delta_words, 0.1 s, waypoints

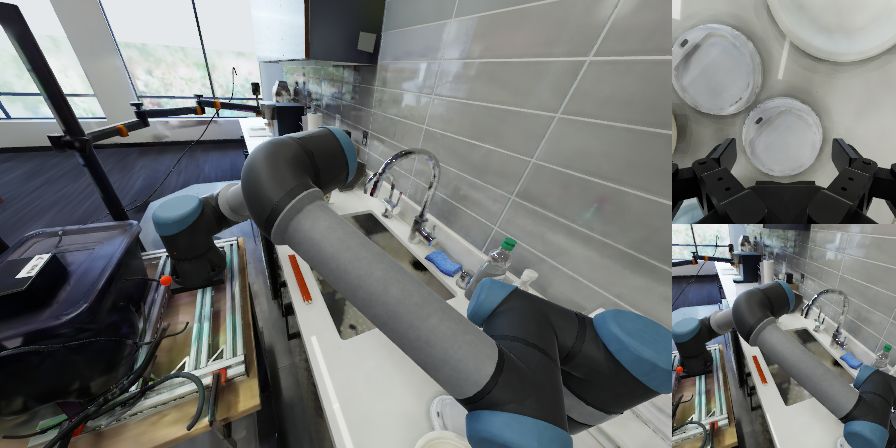R 356 519 131, 0 100 0, 82 0 57, 85. Camera 565, 3 56 83, 100 -5 0

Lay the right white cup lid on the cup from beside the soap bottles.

R left 1 down 5 tipaway 0 open 1
